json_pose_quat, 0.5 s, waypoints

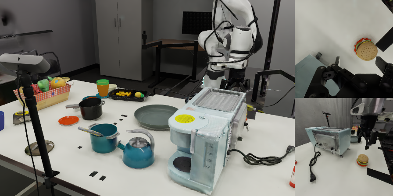R 409 176 114, 3 1 -100, -65 76 -2, 88. Camera 1616 296 555, -84 -41 -36, -44 90 0
{"arm": {"position": [0.409, 0.176, 0.114], "rotation": [0.017, -0.344, 0.939, -0.003], "gripper": 0.088}}

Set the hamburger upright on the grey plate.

{"arm": {"position": [0.386, 0.214, 0.073], "rotation": [0.003, -0.335, 0.942, -0.001]}}
